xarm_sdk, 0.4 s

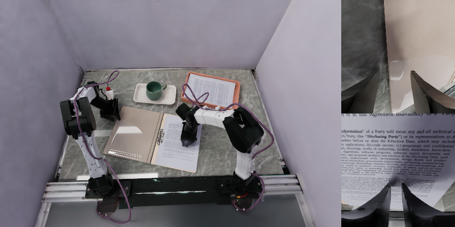R 222 -68 17, -1 10 -99, -24 -97 -10, 18. L 383 316 29, 9 -48 -87, -20 -87 46, 50. Camera -180 31 957, 53 -2 -85, -3 -100 1
right.set_servo_cartesian([222.3, -67.8, 16.8, -174.4, 2.1, -13.8])
right.set_gripper_position(178)
left.set_servo_cartesian([383.0, 316.0, 28.9, 152.3, -9.7, -7.6])
left.set_gripper_position(492)

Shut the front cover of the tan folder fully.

right.set_servo_cartesian([225.0, -70.8, -10.2, -174.6, 0.7, -13.7])
right.set_gripper_position(174)
left.set_servo_cartesian([375.9, 289.1, 24.0, 152.6, -9.9, -8.3])
left.set_gripper_position(493)
